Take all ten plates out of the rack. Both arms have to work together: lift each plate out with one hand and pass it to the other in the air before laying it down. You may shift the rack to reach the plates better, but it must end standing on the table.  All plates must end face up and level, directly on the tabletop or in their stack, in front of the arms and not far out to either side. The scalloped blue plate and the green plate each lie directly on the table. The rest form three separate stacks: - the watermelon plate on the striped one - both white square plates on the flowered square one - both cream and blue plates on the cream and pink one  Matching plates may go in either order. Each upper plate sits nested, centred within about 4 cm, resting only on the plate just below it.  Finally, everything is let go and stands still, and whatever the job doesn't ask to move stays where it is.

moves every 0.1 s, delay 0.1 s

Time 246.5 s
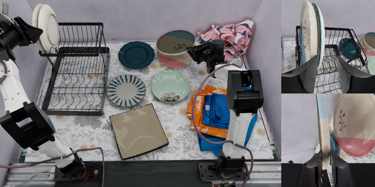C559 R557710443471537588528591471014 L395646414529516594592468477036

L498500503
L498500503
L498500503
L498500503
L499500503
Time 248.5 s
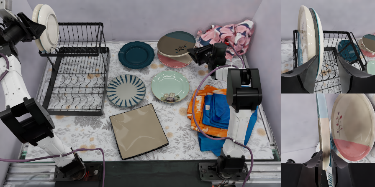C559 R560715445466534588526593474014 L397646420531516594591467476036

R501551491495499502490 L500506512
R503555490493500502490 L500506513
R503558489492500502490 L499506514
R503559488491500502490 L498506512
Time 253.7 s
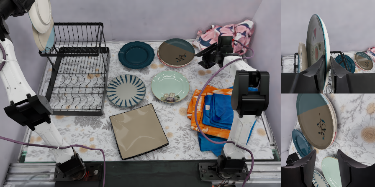C559 R570717434480568571548570447040 L398620425526507596592468477009

R499496501 L498511503497500499492
hold
L499498501
L499498501
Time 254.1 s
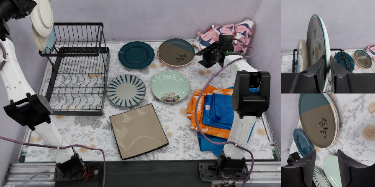C559 R570716433480568571548570447040 L398623426527510596591465478009

L499497500
L499498500
L499498501
L500497500
L499498501
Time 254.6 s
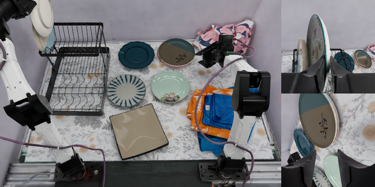C559 R569716434480568571547570446040 L398623426527510596591465478009

L499498500
L499498501
L500498500
L499498500
L499498500
L500498500
L500498500
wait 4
R497496496500498499500 L514501495
R494491490500496499500 L528502490500501501492
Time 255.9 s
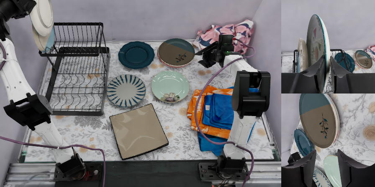C559 R569715434480567571547570447040 L398623426527510596591466478009

R494490489500496499500 L529503489
R492485484500494499500 L538494479502502504492
R489482478500492499500 L539483473507502507492
R487483473499491499500 L538483469508501509492
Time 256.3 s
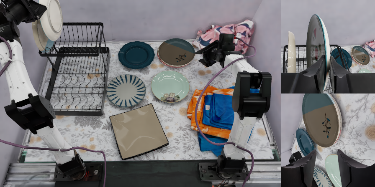C559 R569712433479566573548571449040 L406629426530514594591465477009

R484485469498490499506 L541484467510503510492
R482489465496489499506 L541487469511503511492
R479492462495488499505 L540493471511504511492
R482499467494489499500 L528495479509502509492
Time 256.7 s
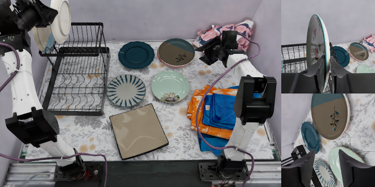C559 R567703429475563574550573455045 L420627417534511594592474470009

R483500467494489499500 L527495480509502510492
R484500468494489499500 L528496479510501510492
R483498466494489499500 L533499476510502511492
R485499469494490499500 L527497478508501509492
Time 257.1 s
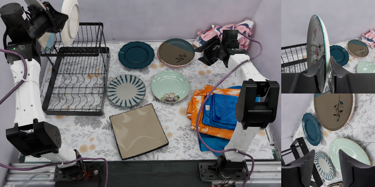C559 R563698424471563572554573458045 L430628412538508592592483464009

R484497468495490499506 L528494478509502509492
R483497467494489499506 L527494478511501510492
R482496465494489499500 L529500478510501511492
R481494464495488499500 L534502475510502511492
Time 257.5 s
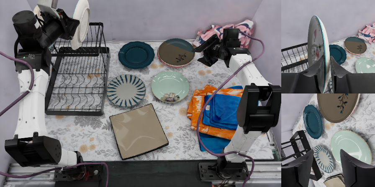C559 R560694419466563570556573461050 L442629405543505590590493457009

R482492465496488499500 L534499475511502511492
R482491465496488499500 L533499476511501512492
R486497471495490499500 L521497483510499509492
R484495469495490499505 L519501484511499510492
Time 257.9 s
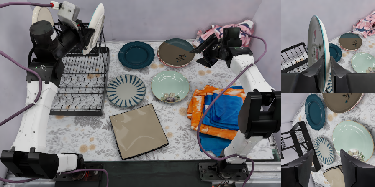C559 R556688413462563568559573466050 L456630397550504586586504449009

R483491467496489499505 L519506484512499511492
R481485466497488499500 L521511483512499512492
R479478464498486499500 L524516481513502514492
R479476463498486499500 L522518482515503515492
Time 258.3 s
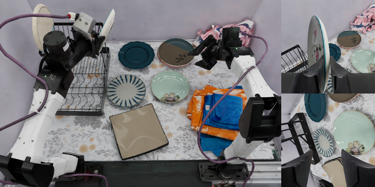C559 R553685407457564564562572469055 L466635391554504584583515446009

R482483468497488499500 L511513488515501513492
R482487467496488499505 L510515489516501513492
R481489468496489499505 L512516488518503514492
R481490469496489500500 L513515488518503513492
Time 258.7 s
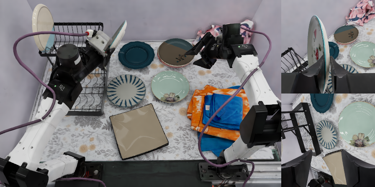C559 R548677401452563561565572475057 L473643385560505580575529441009

R477487468497489500500 L517517485518505514492
R475483468497489500500 L518516486519505514492
R478486472497491499500 L512511489518503512492
R478487472497491499500 L513513488519503512492
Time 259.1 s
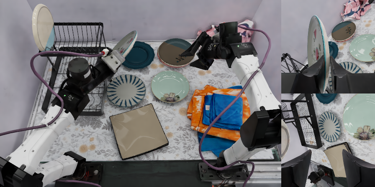C559 R542671395448563557566572480059 L480653380567506574565544438009

R478489471496492499500 L514514488519504513492
R480492473496493499500 L513513488519503512492
R478488472497492499500 L516516486519504513492
R478487472497493499500 L516516487520504513492
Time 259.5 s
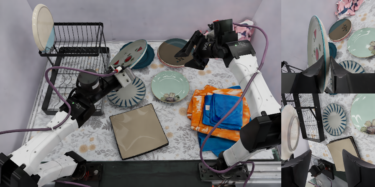C559 R535666390444563554567573486059 L487661375572507569553558438009

R479487474496494498500 L514515488519504513492
R483491477496495498500 L511512490518503511492
R489496480495497498500 L508507493517502509492
R494502484494499498500 L506506496516501508492
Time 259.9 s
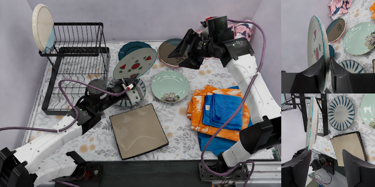C559 R528660385440562551568573492059 L494669370577510563540569440009

R495504486494499498500 L505505497514500507492
R495503487495499498500 L504504499512499506492
R496503490496499498500 L502504501510499505492
R497504491496500498500 L501505502509498504492
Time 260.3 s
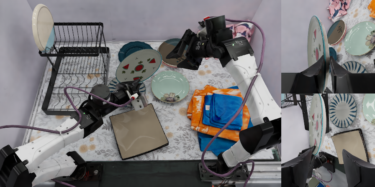C559 R526658382439562549569572492059 L496671367579509560534576445009

R498505491496500498500 L500508502508498505492
R498505491495500499500 L502510501507499505492
R498505491496499499500 L503511500507499505492
R498504491496499499500 L502510501507499505492
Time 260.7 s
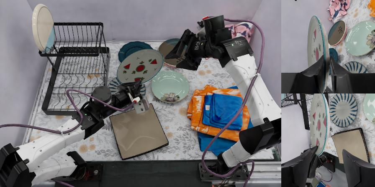C559 R525658382440563549569572492059 L498672366580509559531579447009

R498504492496499499500 L500507502506498504492
R498504492496499499500 L498504503506498503492
R499505492496499499500 L497502504505497502492
R499506492496499499500 L497502504505497502492
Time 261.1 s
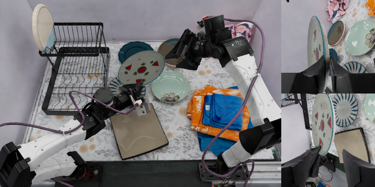C559 R525657381439563549569572493059 L499674366581509559529580448009

R499507493496499498500 L497503504505497502492
R499506493496499499500 L497503503504498502492
R500505495497500499500 L498502502503499501492
R500503498
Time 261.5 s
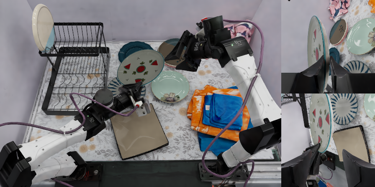C559 R525658380439564547569572491059 L498675366579509560528582451009

R500502500
hold
hold
hold
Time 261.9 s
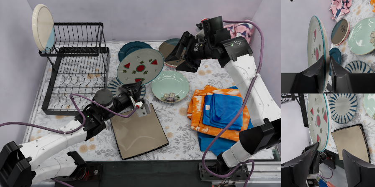C559 R525659379440565546569571490059 L498674366579507561528583453009

L500502500
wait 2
L500502500
hold
R495507505498500500500
R491514508497500500500
R486520513496500500496
R483525517496500500500
R486523516496500500500
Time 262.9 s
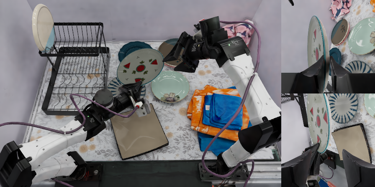C559 R523660380440566545569571489057 L498674366579507561528583453009

R488522515497501500493
R489518513499501500494
R490516513500501500495
R490517512
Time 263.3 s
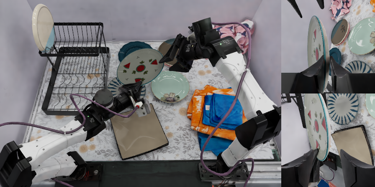C559 R519665383440567543570571487050 L498674366579507561528583453009

R493515511
R493515510499500500489
R493514510500500500489
R492515510499500500492
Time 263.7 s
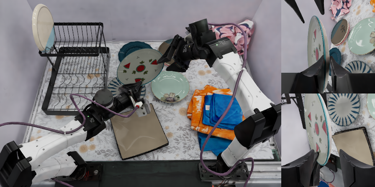C559 R517667384440567544569571487044 L498674366579507561528583453009

R492516509
R494514508499500499481
R496512507499500499481
R498511506499500499473
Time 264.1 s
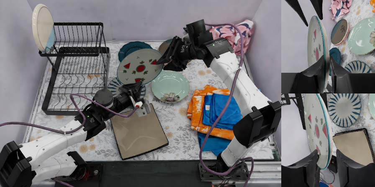C559 R516668385439567543569571488028 L498674366579507561529583452009

R498510506499500500486
R498509505500500500483
R497507504500500500493 L501501499
R497506504500499500494
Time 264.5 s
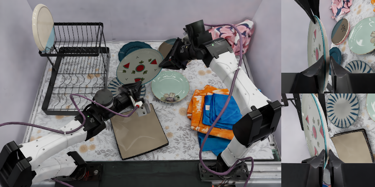C559 R516670386441568543570570486007 L498675367579508561529583453009

R497503504501499501494 L501499499
R498501504501499501494 L502498499
R498500503 L502496499
R499498503 L502495499
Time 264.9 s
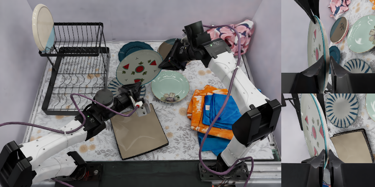C559 R516671386441568542570570485006 L497676367578509562528583452009

R499498502 L502495499
R499498502 L502495499
R499498502 L502495499
R499498502 L502495498
R499498502 L502495498
R499498502 L502495498
R500498502 L502496498
R500498501 L502495498
R500498501 L502495498
R500498501 L502496498
R500498501 L502496498
R500498501 L502496498
L502496498
L502496498
R499498500 L502498498500501499514
R499497500 L503499498500501499505
